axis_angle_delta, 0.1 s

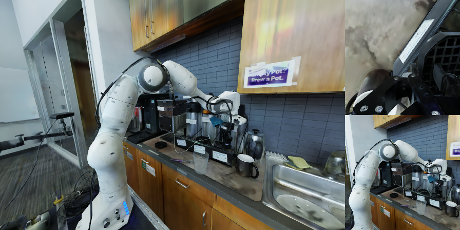R 572 -324 291, 7 6 -100, 86 51 9, 29. Camera -151 -490 625, 75 63 -19, 64 -77 -2

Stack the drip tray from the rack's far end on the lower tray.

position: -0.2 -0.1 0.0; rotation: 0.77 0.64 -0.01 0.4; gripper: 1.3
